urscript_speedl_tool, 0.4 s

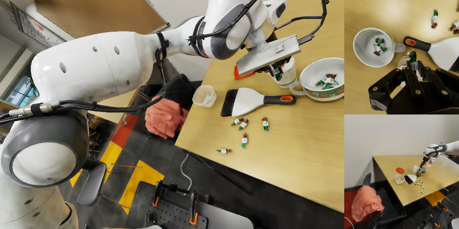R 17 485 442, 2 100 3, -98 1 21, 20. Camera 636, -54 59 61, 74 67 0

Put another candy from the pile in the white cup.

speedl(in_tool([-0.070, -0.004, 0.003, 0.02, -0.01, -0.02]), a=5)
rq_move(255)
